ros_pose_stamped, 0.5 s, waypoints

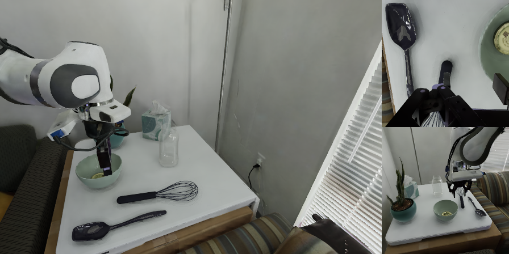R 593 92 127, -2 -4 -100, 58 81 -4, 59. Camera 330 -350 508, 77 46 -45, 53 -84 6
pose: {position: {x: 0.5933, y: 0.0916, z: 0.1265}, orientation: {x: -0.305, y: -0.952, z: 0.019, w: 0.003}}
gripper: {position: 0.0589}

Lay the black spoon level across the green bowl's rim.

pose: {position: {x: 0.5654, y: 0.0016, z: 0.1080}, orientation: {x: -0.291, y: -0.957, z: -0.002, w: 0.002}}
gripper: {position: 0.0450}
